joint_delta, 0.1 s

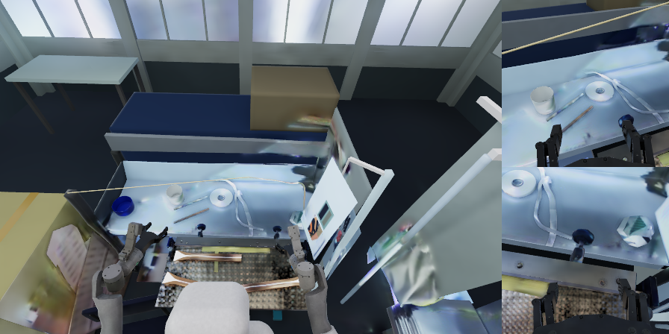R joints -7 24 -1 -127 30 65 -8, 460 -232 100, 78 13 -61, 20 -98 5, 72. L joints 13 27 -28 -125 -29 46 -24, 469 329 207, 93 -25 -27, -26 -97 1, 72. Camera -57 -58 1140, 69 -1 -72, 1 -100 2

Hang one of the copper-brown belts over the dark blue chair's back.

R519609486492561535524500
